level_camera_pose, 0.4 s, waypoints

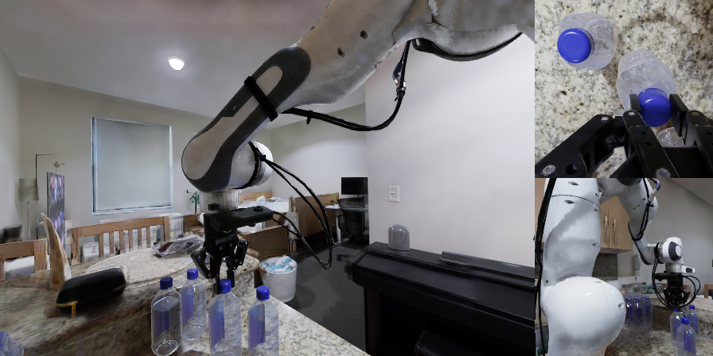R -104 238 461, 4 100 0, -73 3 -68, 32. Camera 435, 0 -1 100, 100 2 0
R474560365504600500427503432032

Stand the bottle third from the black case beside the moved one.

R479560357500600500426500433032
